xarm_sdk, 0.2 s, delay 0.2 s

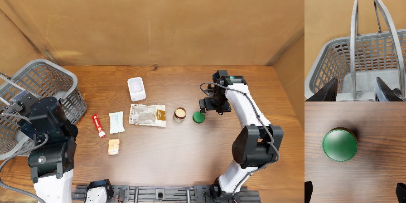R 367 -253 120, -1 0 -100, 2 -100 0, 92. L 227 428 409, 41 88 -23, 87 -45 -19, 39. Camera 31 38 858, 47 1 -88, 0 -100 -1
right.set_servo_cartesian([367.3, -252.9, 120.0, -179.8, 0.6, 1.3])
right.set_gripper_position(769)
left.set_servo_cartesian([227.1, 428.4, 409.2, -140.3, -72.8, 24.2])
left.set_gripper_position(322)

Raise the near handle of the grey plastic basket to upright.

finish()
